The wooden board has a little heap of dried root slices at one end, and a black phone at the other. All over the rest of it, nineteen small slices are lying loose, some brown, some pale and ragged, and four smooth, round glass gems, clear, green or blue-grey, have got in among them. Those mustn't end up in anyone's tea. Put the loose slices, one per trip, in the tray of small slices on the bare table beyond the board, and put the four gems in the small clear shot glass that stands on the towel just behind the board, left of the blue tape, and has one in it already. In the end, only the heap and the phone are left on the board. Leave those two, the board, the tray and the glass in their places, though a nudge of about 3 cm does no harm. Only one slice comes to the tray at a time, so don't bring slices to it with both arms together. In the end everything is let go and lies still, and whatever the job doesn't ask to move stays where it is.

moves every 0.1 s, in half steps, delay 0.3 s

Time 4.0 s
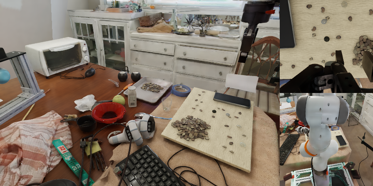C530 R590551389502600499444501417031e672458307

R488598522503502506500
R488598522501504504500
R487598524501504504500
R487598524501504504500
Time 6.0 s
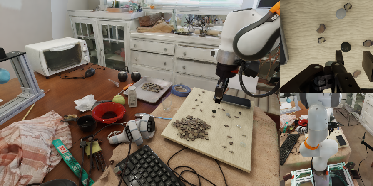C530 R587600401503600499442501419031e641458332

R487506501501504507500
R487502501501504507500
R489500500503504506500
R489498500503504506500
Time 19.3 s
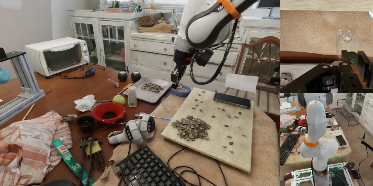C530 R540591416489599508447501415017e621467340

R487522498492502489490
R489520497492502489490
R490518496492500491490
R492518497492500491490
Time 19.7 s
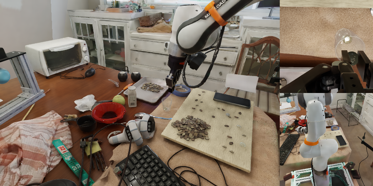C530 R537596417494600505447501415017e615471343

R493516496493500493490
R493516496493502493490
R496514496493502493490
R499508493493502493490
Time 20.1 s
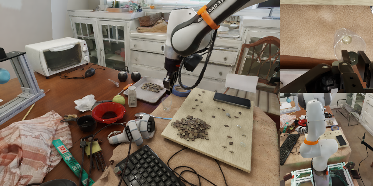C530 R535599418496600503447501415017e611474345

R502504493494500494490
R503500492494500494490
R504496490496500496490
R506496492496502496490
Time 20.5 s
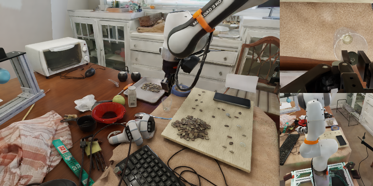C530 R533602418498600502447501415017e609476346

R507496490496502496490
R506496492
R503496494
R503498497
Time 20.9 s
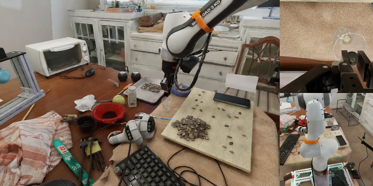C530 R533602418499600501447500415017e609476346

hold
hold
hold
R500510500
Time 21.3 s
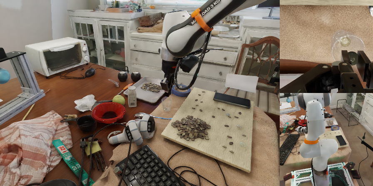C530 R534602417500600500447500415017e609477346

R500520500
R500528500
R499532501
R497530503
R494522506
R491520508
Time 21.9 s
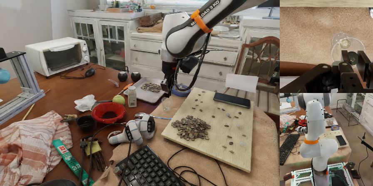C530 R534603417501600499447500415017e608477346

R490522510
R490520510503500506490
R490518510503500506490
R490516510503500506490
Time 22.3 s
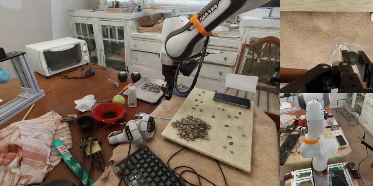C530 R535606416502600498447500415017e607478347

R489512511503500506514
R489510511503500506500
R489510511503500506500
R489508511503500506496
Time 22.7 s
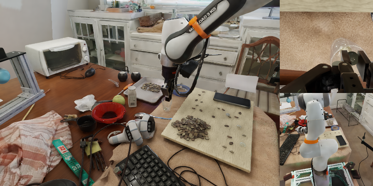C530 R535608416503600499447500415017e607479347

R490508510503500506489
R491508508501500504491
R497506506
R499504504
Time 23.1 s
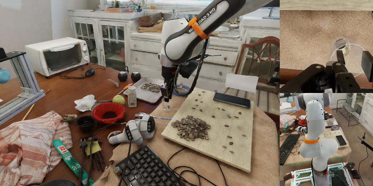C530 R534608416502600499447500415024e606479347

hold
hold
hold
hold
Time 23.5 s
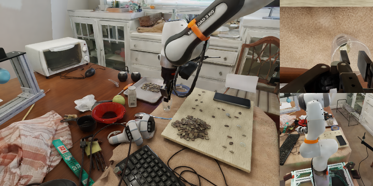C530 R533609417500600500446500416019e606480348

hold
hold
hold
R518480493500506500500
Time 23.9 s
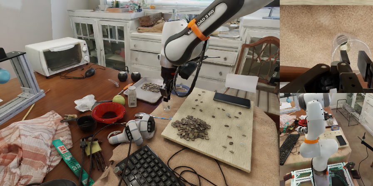C530 R533609417500600500447500415019e606480348

R534460489500514500500
R560458481500522500500
R584458469500526500500
R600466459499528499512
R605476453501530499512
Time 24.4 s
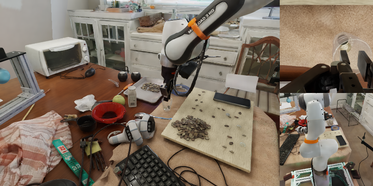C530 R534608418500600500445500416019e607479348

R605482450501530499509
R605486450503530500500
R604486449503530500500
R604486449503530500500
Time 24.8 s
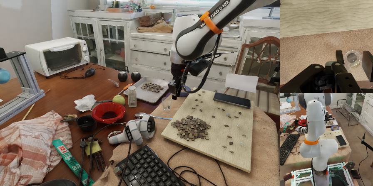C530 R545605416500600499436499423031e613473345

R604484449503530500500
R602484450503528500500
R601484452504528499500
R601484452504528499500
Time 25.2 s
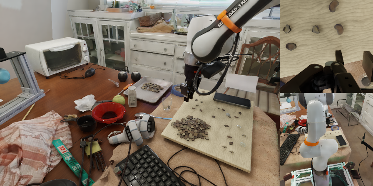C530 R559605411500600498426499433031e621468341

R598486452503528500500
R597486450503528500500
R597486450503528500500
R595486452503528500500
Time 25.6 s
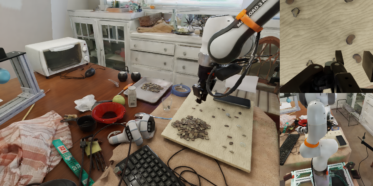C530 R572605407501600499418500442031e628463338

R571486461503522503500
R564492465503520503500
R557498470503518503500
R556504471503518500500
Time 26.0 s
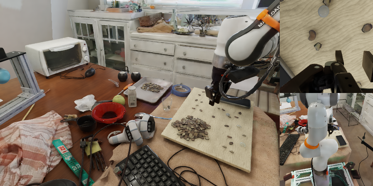C530 R585605403501600499412501453031e636460335

R543502475503514500500
R533508479503514500500
R523510483503512503500
R519514485503512503500
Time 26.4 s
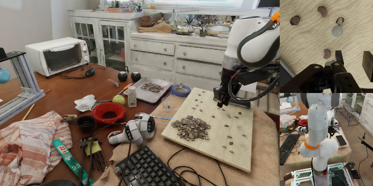C530 R593606400501600499409500459031e641459333

R517514486501512501500
R516516487501512501500
R514518489501512501500
R516520490501512499500
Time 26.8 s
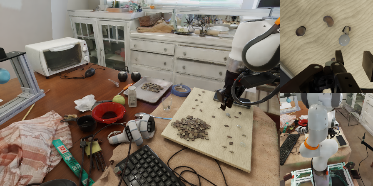C530 R596608399500600499407500463031e642459333

R514518492501510499500
R510514493501510499500
R509508494500508500500
R506506494500506500500
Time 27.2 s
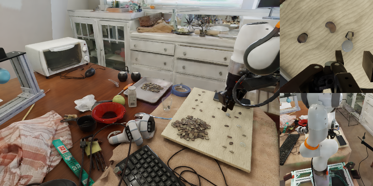C530 R597610398500600500406500465031e642459333

R506504494500506500500
R506502494
R504502496
R501502496
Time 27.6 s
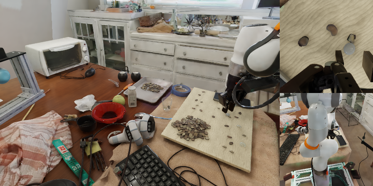C530 R598611397500600499406500467031e641459334

R500500497
hold
hold
hold
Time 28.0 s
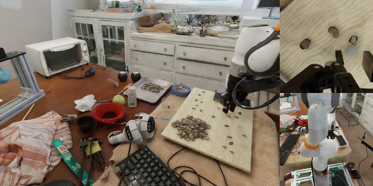C530 R598611397500600499405500469031e641459334

hold
R499504499
R499510499
R500514500
R500518500
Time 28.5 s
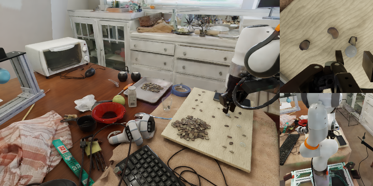C530 R598611397500600499405500469031e641459334

R500522500
R500522500
R500518500
R499512501
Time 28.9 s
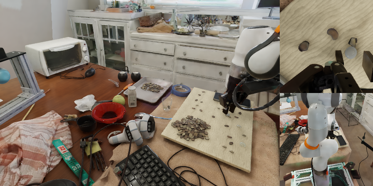C530 R598612397500600500405500469031e640459334

R499508501
R497506503
R497504503
R497502503
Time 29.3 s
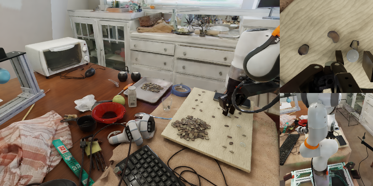C530 R599614397501600500404501470031e638460335

R497502503
R497500503
R499500504
hold
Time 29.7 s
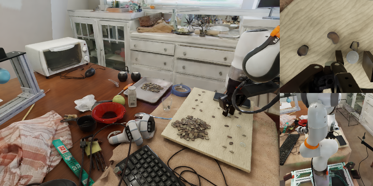C530 R598615396500600500405500469031e638460335

hold
hold
hold
hold
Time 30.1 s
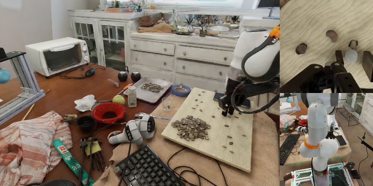C530 R598615397500600500405500469031e637460336

R503500500500500500469
R503500500500500500469
R501500499500500500471
R501500499500500500481
R500500497500500500486
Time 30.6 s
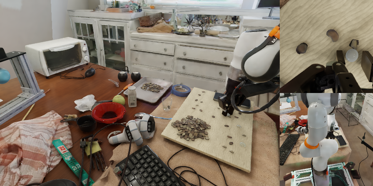C530 R598615397500600500405500469024e637460336

R500500497500500500486
R490472501500492500486
R480446505500484500490
R459430512500478500490
R440420513499474501490
R426432516499472501490
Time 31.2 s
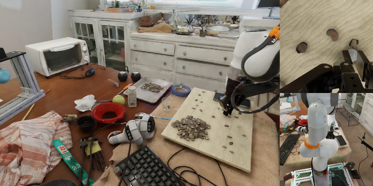C530 R598614397500600500405500467014e637460335

R416450517499472499490
R412470519497472497490
R408486520497472497490
R405498526496472496490
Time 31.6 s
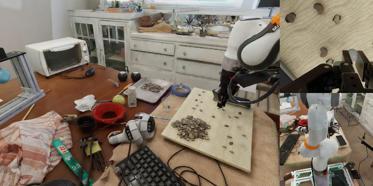C530 R589605401499600501410499456014e640459333

R405506529497472494490
R403508530497472494490
R402508531497472494490
R402506531497472494490
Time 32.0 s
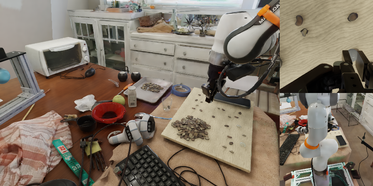C530 R576601404498600502417499444014e635460334

R402504531497472494490
R401504533496474496490
R401504533496474496490
R406504530496474496490
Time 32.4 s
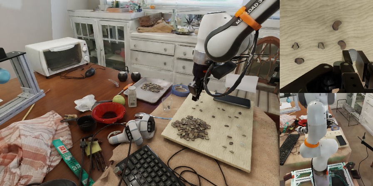C530 R562602408498600502426500433014e626464338

R418504527497478494490
R430504523497480494490
R453504518499488496490
R463502514497490497490
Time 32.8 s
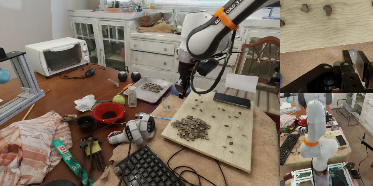C530 R548601412498600501436500423014e618469342

R470502512497490497490
R472500508496492496490
R474498508496492496490
R476498507497494497490
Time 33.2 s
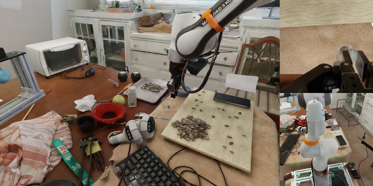C530 R540602415498600501442500419014e613473344

R479500507497494497490
R480500505497494497490
R482500504497494497490
R487500504497496497490
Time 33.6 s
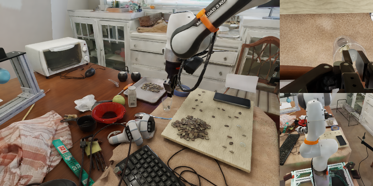C530 R536602416499600501445500417014e611475345

R493500501
hold
hold
hold
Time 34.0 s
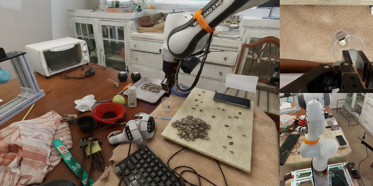C530 R534602417498600501447500415014e609476346

R500498497
hold
hold
hold
